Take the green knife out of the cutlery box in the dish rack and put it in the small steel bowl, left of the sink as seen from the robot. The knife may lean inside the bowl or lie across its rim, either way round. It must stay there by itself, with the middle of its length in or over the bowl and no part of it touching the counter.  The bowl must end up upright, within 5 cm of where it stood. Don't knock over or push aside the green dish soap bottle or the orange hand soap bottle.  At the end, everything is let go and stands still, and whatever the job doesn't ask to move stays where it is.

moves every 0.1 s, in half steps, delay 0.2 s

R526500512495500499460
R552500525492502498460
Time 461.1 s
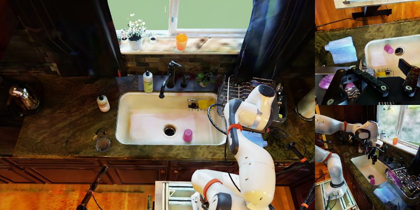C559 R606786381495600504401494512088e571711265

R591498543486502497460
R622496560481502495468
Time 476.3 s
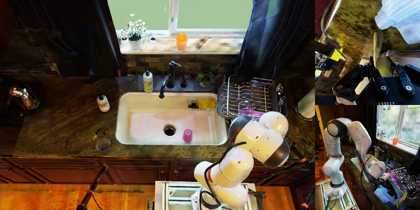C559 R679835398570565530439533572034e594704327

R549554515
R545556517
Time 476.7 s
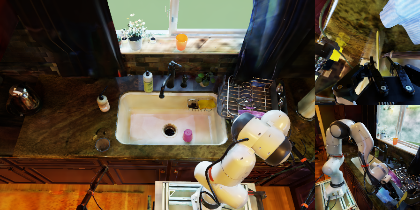C559 R684839399570564530439533572034e599707332

R524532513
R518524510
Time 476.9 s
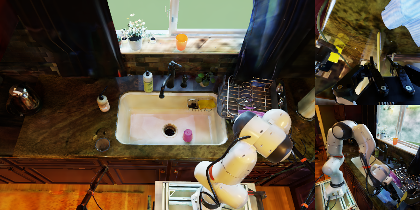C559 R686841399570565530439533572034e600708334

R511520507
R509518507
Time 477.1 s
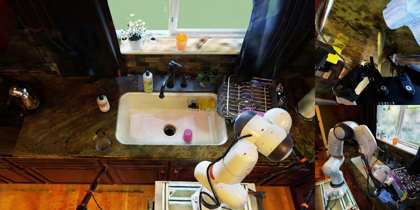C559 R687842400570565530439533572034e602709335

R505516504
R502512503
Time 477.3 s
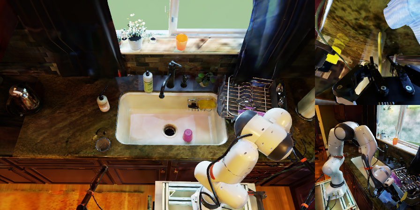C559 R688843400570565530439533572034e602710336

R500508504
hold
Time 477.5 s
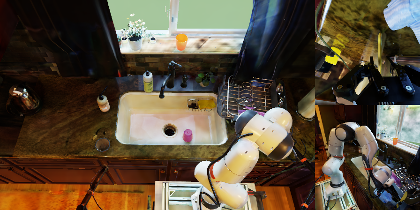C559 R688844400570565530439533572034e603710336

hold
R499496498
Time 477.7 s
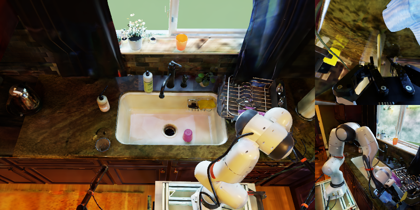C559 R688845401570565530439533572034e604711337

R499496498
R499496498
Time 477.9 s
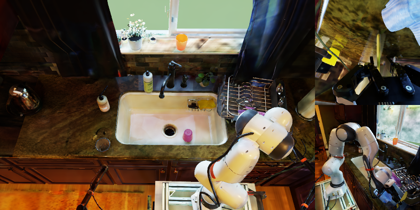C559 R688845401570565530439533572034e604711337

R499496498
R499496498
R499496498
R499496498
R499496498
R499496498500500500466
R499496498500500500466
R499496498500500500469
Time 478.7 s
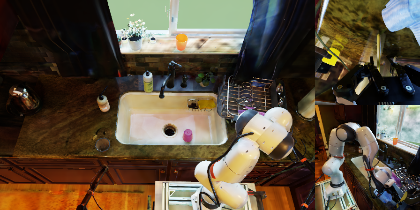C559 R688845401570565530439533572031e604711337

R499496498500500500478
R499496498500500500488
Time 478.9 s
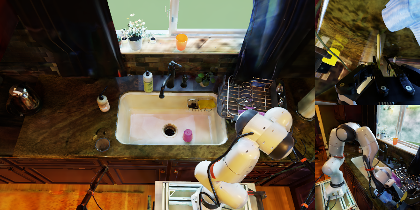C559 R688845401570565530439533572013e604711337

R498498497500500500494
R498500497500500500494
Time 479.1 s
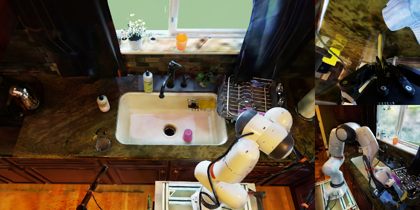C559 R689844401570565530439533572007e604711337

R498500497500500500494
R498500497
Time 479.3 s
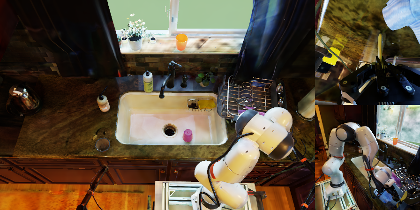C559 R689844401570565530439533572006e603711337

R496500498
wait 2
R489488490
R481476481
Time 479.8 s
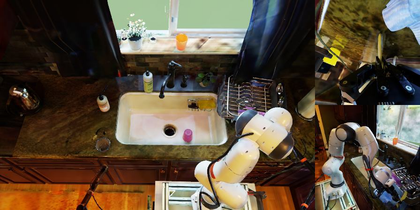C559 R688844401570565530439533572006e603710336

R467456468
R456438459
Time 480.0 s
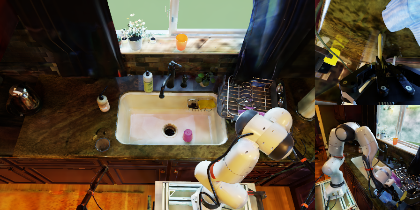C559 R687844400570565530439533572006e602710335

R444414450
R436396440
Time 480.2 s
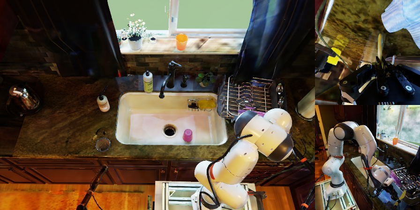C559 R685841398569565530438532572006e600707332

R431386436
R427380437
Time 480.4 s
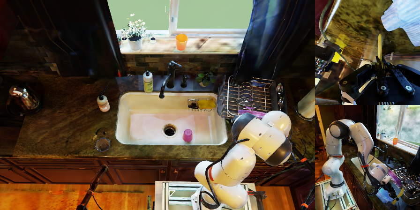C559 R681835395569565531438532571006e595704326

R434392441
R443406448
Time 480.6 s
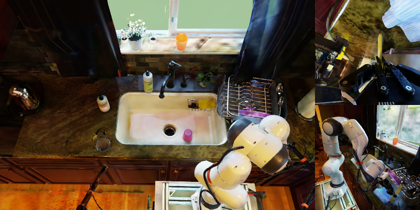C559 R676827392569565531438532571006e587701318

R463438462
R478466476
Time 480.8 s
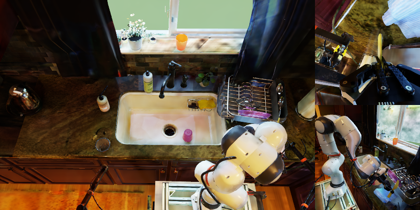C559 R671819388569565531438532572006e580699309

R490488487
R498500497
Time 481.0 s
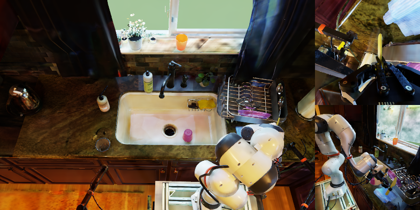C559 R669815386570564531438533572006e575699304

R504502500
R505502501
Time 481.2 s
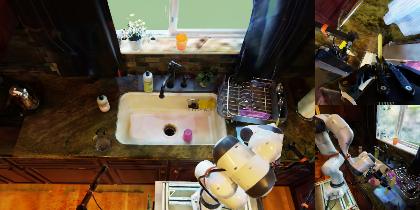C559 R668815385570564531438533572006e574699302

R505502501
R505502501
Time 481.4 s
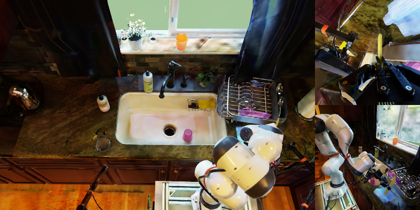C559 R668815385570565530439533572006e574699302

R505502501
R505502501
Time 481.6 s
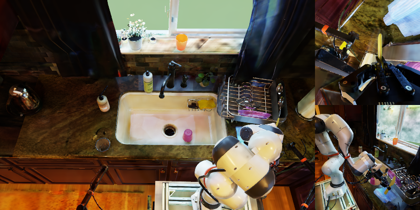C559 R668815385570565530439533572006e574699302

R504502502
R504502502
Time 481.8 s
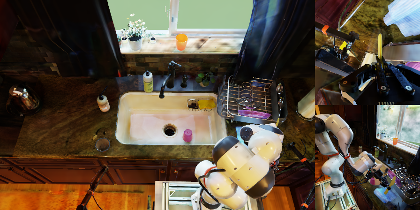C559 R668815385570565530439533572006e574699302

R504502502
R497488507
R491474508
R478452511
R467430511
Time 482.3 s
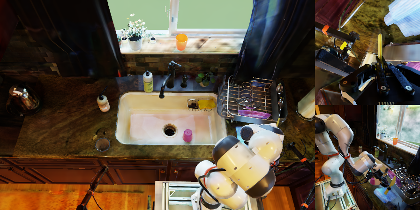C559 R669814385570566529439533572006e574699302

R457414507
R449408500
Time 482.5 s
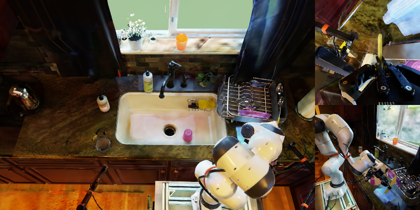C559 R668811387569567529438532572006e572699301

R440408494
R432410492
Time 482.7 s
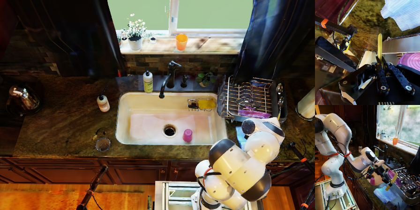C559 R666805390568567530438531572006e567700298

R417404494499500494494
R403398498496500493494
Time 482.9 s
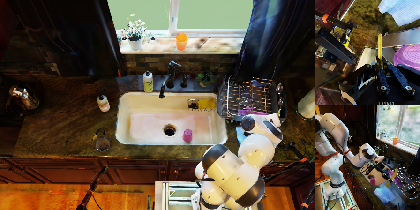C559 R663798391568567531437530572006e562701293

R377394509496500493494
R359394514497502495494
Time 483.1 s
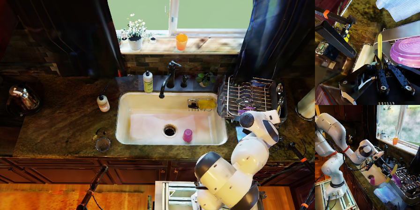C559 R658790393568566532437530572006e557704286

R345406518
R343416522497502495494
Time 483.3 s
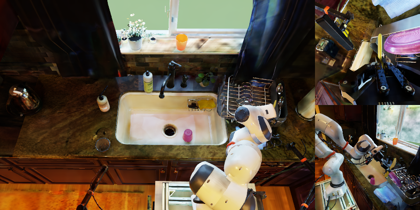C559 R649781397568566532437531571006e554707277

R343430529495502496494
R344442535495504496494
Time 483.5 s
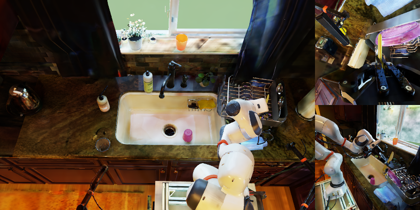C559 R636774400568566533436530571007e553710270

R341454537493504500494
R339462538495506503494
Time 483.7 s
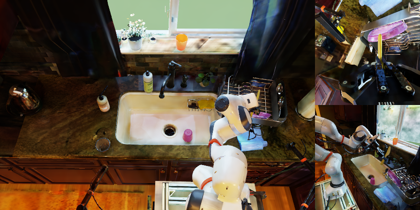C559 R624769403568566533435531570007e553712267

R335474536492504507494
R331482534490502511494
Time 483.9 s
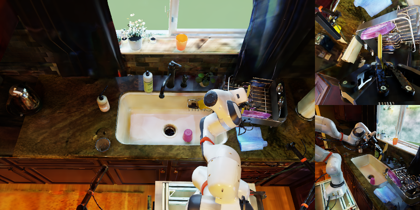C559 R611766407567566534435531569007e554712267

R329492526486500515494
R326498521483500517494
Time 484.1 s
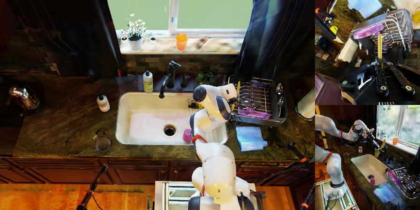C559 R598764410565568534432531567007e555711268

R325506512480498521494
R324514506479496524494
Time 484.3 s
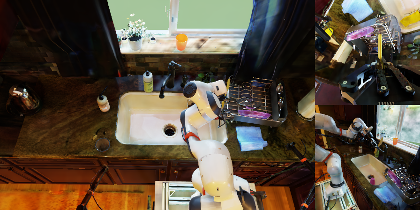C559 R585763412560572534429529564007e556709271

R322520499476496526494
R322522495476494526494
